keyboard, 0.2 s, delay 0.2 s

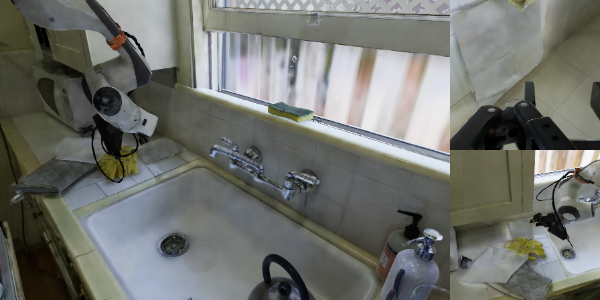R -300 409 920, -4 60 80, -44 -73 52, 50. Camera 554, 0 47 88, 100 -1 0

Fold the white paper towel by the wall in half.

-
